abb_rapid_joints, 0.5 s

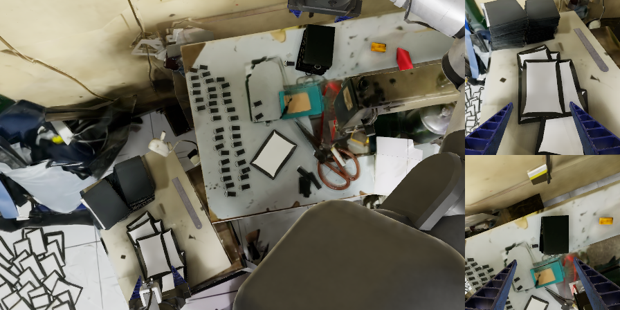R joints -27 -76 13 -88 -67 86 -24, 372 -505 192, 15 -20 -97, -82 -57 -1, 83. L joints 15 31 -29 -86 -61 -4 18, 272 183 -66, 70 -39 -60, -52 -85 -5, 83. Camera 179 -5 1042, 14 -15 -98, -74 -67 0
T_ROB_R: MoveAbsJ [-27.2,-75.6,13.4,-88.3,-66.7,86.4,-24.2], vmax, fine, tool0;
T_ROB_R: g_MoveTo 83.4;
T_ROB_L: MoveAbsJ [14.6,30.9,-29.1,-85.9,-60.8,-3.7,18.1], vmax, fine, tool0;
T_ROB_L: g_MoveTo 83.4;

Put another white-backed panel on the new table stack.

T_ROB_R: g_MoveTo 84.0;
T_ROB_L: MoveAbsJ [14.6,26.1,-25.0,-81.8,-61.9,-7.5,22.2], vmax, fine, tool0;
T_ROB_L: g_MoveTo 84.0;
